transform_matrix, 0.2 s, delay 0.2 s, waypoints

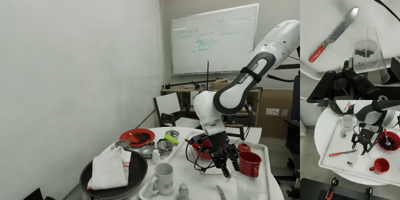R 414 -6 92, -47 25 -85, -43 -90 -3, 60. Camera 392 564 534, 56 -79 -25, -83 -56 -7
matrix: 0.774 -0.426 -0.469 0.414 -0.349 -0.905 0.245 -0.006 -0.529 -0.026 -0.848 0.092; gripper: 0.060

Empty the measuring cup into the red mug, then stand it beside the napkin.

matrix: 0.786 -0.422 -0.452 0.413 -0.366 -0.907 0.210 -0.007 -0.499 0.001 -0.867 0.077
